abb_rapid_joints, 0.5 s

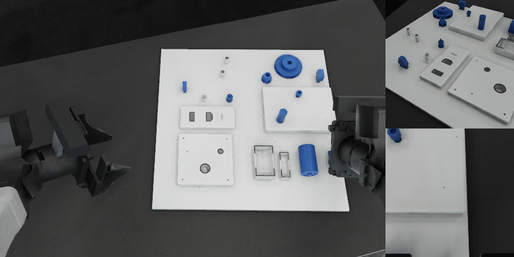R joints -13 97 53 -10 2 3, 366 -339 24, 57 -16 -81, -28 -96 -1, 11. L joints -6 120 87 -18 58 45, 471 76 89, 25 -88 -41, -96 -28 1, 73. Camera 169 6 763, 42 -11 -90, -27 -96 -1
T_ROB_R: MoveAbsJ [-13.3,96.8,52.7,-9.9,1.6,2.6], vmax, fine, tool0;
T_ROB_R: g_MoveTo 11.5;
T_ROB_L: MoveAbsJ [-6.0,120.0,86.7,-17.5,57.9,45.5], vmax, fine, tool0;
T_ROB_L: g_MoveTo 73.2;

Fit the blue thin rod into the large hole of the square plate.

T_ROB_R: MoveAbsJ [-12.5,85.0,53.0,-10.8,2.2,3.1], vmax, fine, tool0;
T_ROB_R: g_MoveTo 0.0;
T_ROB_L: MoveAbsJ [-6.0,119.9,86.7,-17.5,57.9,45.5], vmax, fine, tool0;
